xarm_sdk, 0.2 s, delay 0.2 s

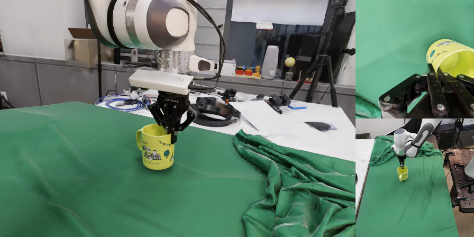R 594 -56 94, 1 -1 -100, 1 100 -1, 6. Camera 109 -282 343, 86 38 -34, 42 -90 6
arm.set_servo_cartesian([594.4, -56.2, 94.1, -179.4, 0.7, 179.2])
arm.set_gripper_position(58)

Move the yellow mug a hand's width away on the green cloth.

arm.set_servo_cartesian([595.9, -50.7, 81.2, -180.1, 0.0, 179.0])
arm.set_gripper_position(3)
